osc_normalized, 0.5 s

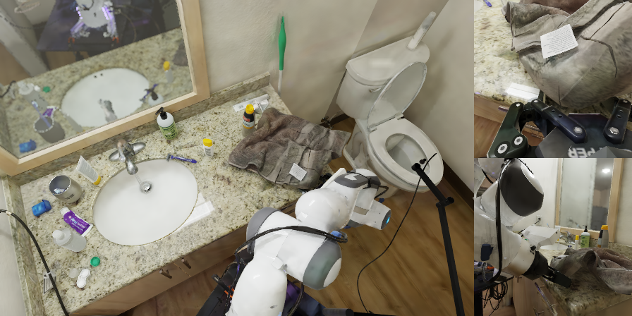R 632 112 7, 17 81 -56, 98 -20 0, 88. Camera 79 71 1151, 37 26 -89, 58 -81 0

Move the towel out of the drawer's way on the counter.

[-0.020, -0.076, -0.013, -0.288, 0.066, 0.004, -1.00]
